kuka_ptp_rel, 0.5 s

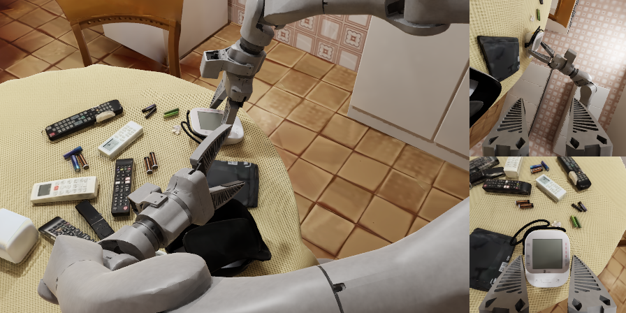R joints 5 -17 -88 -41 42 -48 42, 685 -105 39, 21 26 -94, 79 -62 0, 119. L joints -13 55 126 -67 -148 63 -47, 480 67 203, 12 -98 -16, 35 -11 93, 119. Camera 90 507 865, 44 -50 -75, -75 -66 0

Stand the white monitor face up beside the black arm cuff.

R: PTP_REL {A1 3.82, A2 -9.44, A3 1.64, A4 -16.61, A5 3.03, A6 -8.71, A7 -2.50}
R: GRIP(120.0)
L: GRIP(119.9)
